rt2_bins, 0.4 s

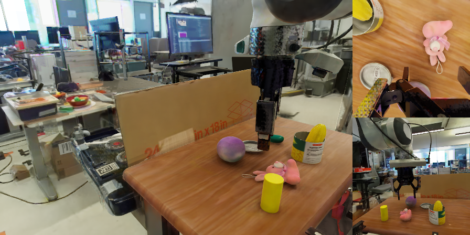R 507 23 78, -3 0 -100, -45 89 1, 72. Camera 264 424 285, 77 -55 -33, -59 -81 -2

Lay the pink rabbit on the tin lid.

0 116 126 130 128 128 151 47
